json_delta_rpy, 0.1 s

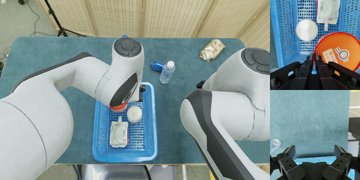R 407 -243 250, 0 0 -100, -100 -1 0, 85. L 472 13 174, 0 1 -100, -8 100 1, 4. Camera 224 -19 838, 38 1 -93, 7 -100 1

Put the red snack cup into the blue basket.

{"left": {"position": {"x": -0.1, "y": -0.1, "z": -8.5}, "grip": 0.01}}
